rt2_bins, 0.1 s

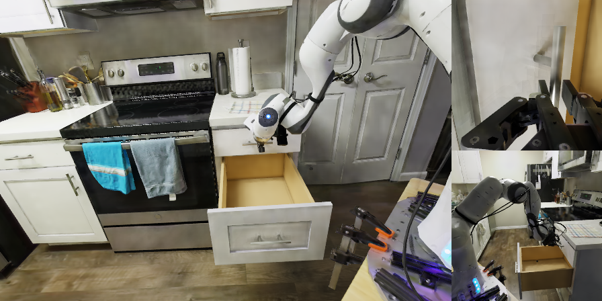R 715 -164 -133, 55 -53 -64, -46 45 -77, 22. Camera 68 607 326, 69 -58 -44, -67 -74 -7

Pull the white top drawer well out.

0 128 128 128 129 129 128 254
